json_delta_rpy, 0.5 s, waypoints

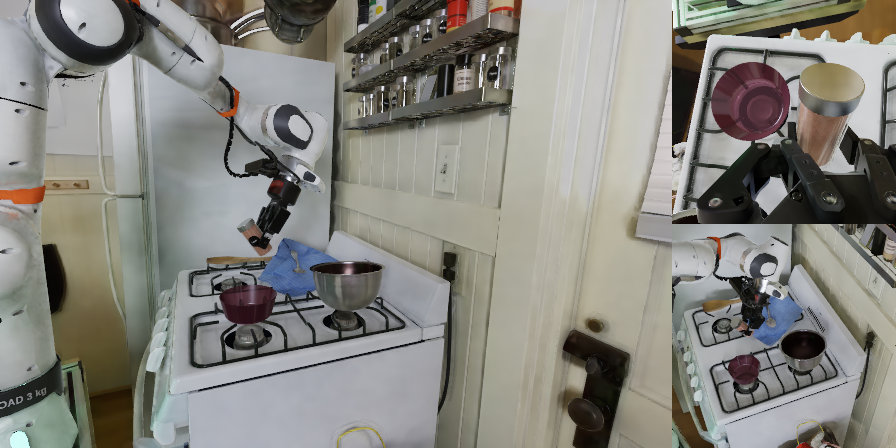R 446 67 165, -49 -2 -87, 16 98 -11, 42. Camera 76 -655 358, 63 75 -18, 77 -64 3

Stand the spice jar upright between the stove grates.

{"arm": {"position": {"x": -69.9, "y": 91.7, "z": -49.6}, "rotation": {"roll": 12.1, "pitch": 31.6, "yaw": 6.7}, "grip": 0.02}}
